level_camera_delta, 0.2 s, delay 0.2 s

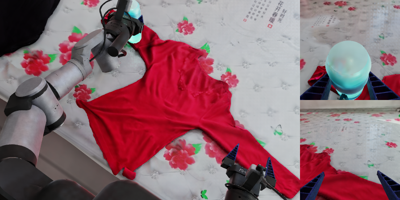R 334 1018 143, 40 27 88, 91 1 -42, 103. L -61 1011 656, 31 48 82, 93 1 -36, 60. Camera 1185, 0 95 30, 100 0 0

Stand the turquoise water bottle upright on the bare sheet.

L500477501501500500461
